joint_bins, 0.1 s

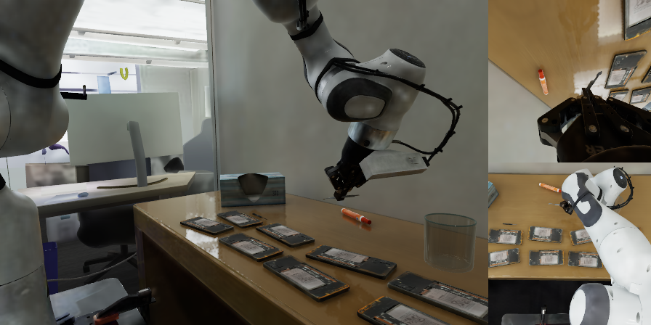R joints -44 35 39 -107 20 136 -100, 665 -1 101, 16 55 -82, -96 29 0, 5. Camera 41 -493 272, 57 81 -11, 82 -58 -4

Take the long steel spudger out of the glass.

129 138 129 139 126 116 119 1
